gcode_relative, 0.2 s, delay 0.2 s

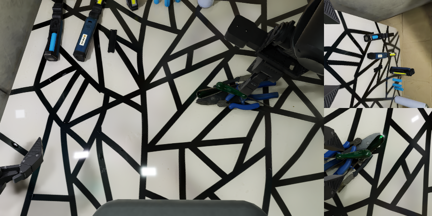R 414 -219 109, 5 10 -99, 87 -50 -1, 49. L 270 338 171, 80 -22 -56, -27 -96 -1, 108. Camera 145 2 846, 25 1 -97, 0 -100 -1

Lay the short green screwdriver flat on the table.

T1 G91 G1 X0.1 Y8.1 Z-2.8 A-1.5 B0.6 C1.1 S41.6
